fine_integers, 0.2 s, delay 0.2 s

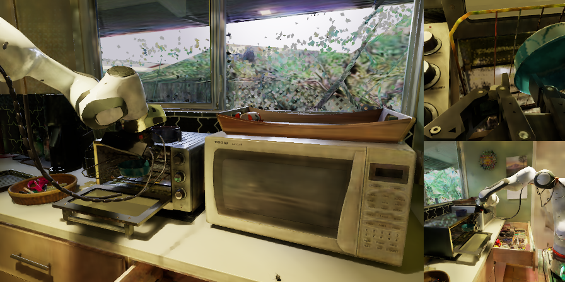R 709 7 201, 47 26 -84, -16 97 20, 29. Camera 52 -625 438, 85 49 -19, 50 -87 -1
70899,693,20064,-1471,26052,3237,2855

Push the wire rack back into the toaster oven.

63006,24,17708,-1566,25762,1181,991
